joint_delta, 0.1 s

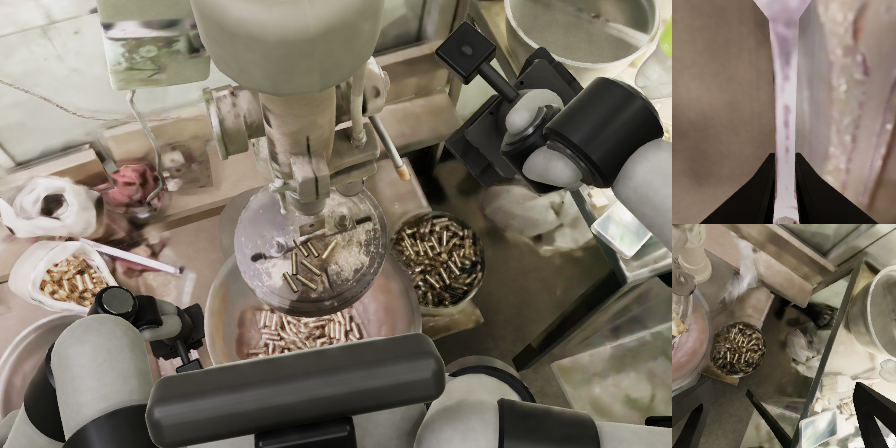R joints -113 102 -80 -141 83 64 -2, 286 -257 619, 60 -2 -80, 47 -80 37, 89. L joints 10 44 -21 -100 -87 -52 -52, 266 200 29, -8 -7 -99, -24 97 -5, 12. Camera -78 -10 1203, 42 -8 -91, -19 -98 0

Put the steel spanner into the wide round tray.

R500500500500500500500499 L487556513431607497422488
